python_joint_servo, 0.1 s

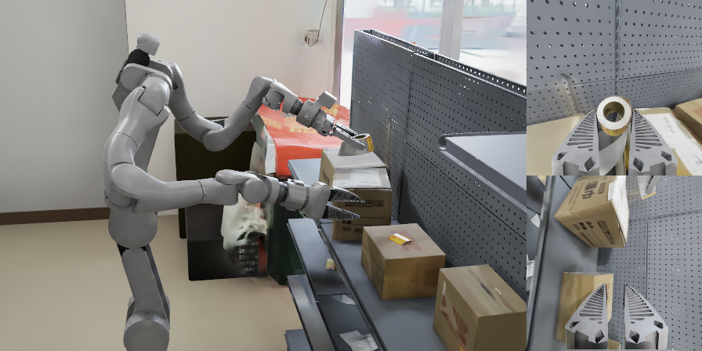R joints -113 -59 19 -131 -34 -16 13, 435 -322 199, 94 17 -31, 30 6 95, 39. L joints 45 12 12 -123 -56 79 39, 555 61 276, 85 -26 -46, -29 -96 0, 78. Base. Camera -46 -1848 875, 13 93 -34, 99 -14 0
right.servo_j([-1.969, -1.024, 0.330, -2.287, -0.596, -0.274, 0.228])
right.gripper.move(0.039)
left.servo_j([0.779, 0.210, 0.211, -2.148, -0.979, 1.373, 0.673])
left.gripper.move(0.078)
base.move(0.000, 0.000, 0.000)

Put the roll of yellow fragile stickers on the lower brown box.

right.gripper.move(0.040)
left.servo_j([0.761, 0.365, 0.175, -2.099, -1.096, 1.325, 0.634])
left.gripper.move(0.072)
